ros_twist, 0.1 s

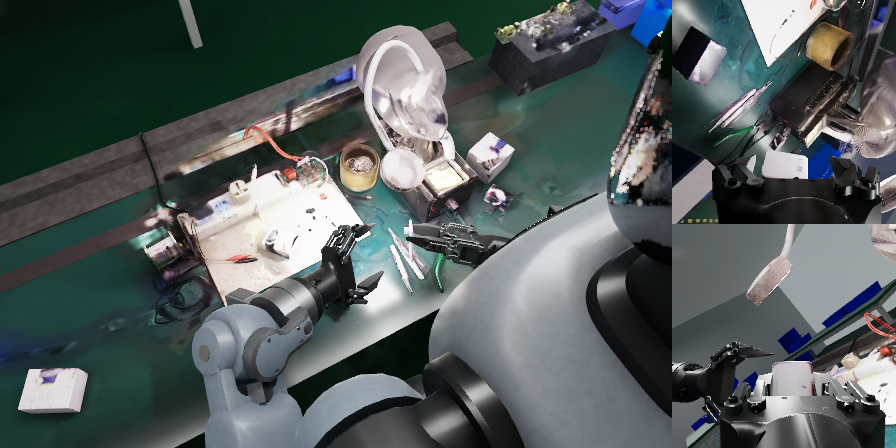R 287 -45 152, 59 80 11, 67 -41 -62, 44. L 286 23 158, 29 -85 -45, 67 -15 72, 82. Camera 4 244 861, 44 -23 -87, -46 -89 0

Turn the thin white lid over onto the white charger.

right_twist: {linear: {x: 0.000, y: 0.000, z: 0.000}, angular: {x: 0.00, y: 0.00, z: 0.00}}
right_gripper: {position: 0.033}
left_twist: {linear: {x: -0.026, y: -0.024, z: 0.011}, angular: {x: 0.01, y: -0.14, z: -0.19}}
left_gripper: {position: 0.083}
